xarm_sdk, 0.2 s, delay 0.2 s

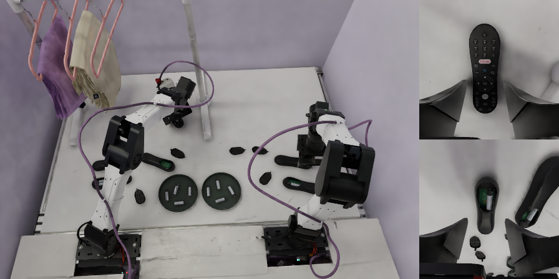R 272 -373 56, -3 -18 -98, -99 16 0, 65. L 501 99 25, 52 27 -81, 48 -88 1, 66. Camera -166 -26 967, 50 -1 -86, -5 -100 -1
right.set_servo_cartesian([271.6, -372.8, 56.1, -179.8, -10.7, -99.5])
right.set_gripper_position(640)
left.set_servo_cartesian([501.2, 98.7, 25.2, 179.1, -36.0, 29.1])
left.set_gripper_position(648)

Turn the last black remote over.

right.set_servo_cartesian([274.4, -331.8, 86.5, -167.2, -0.6, -95.8])
right.set_gripper_position(791)
left.set_gripper_position(253)
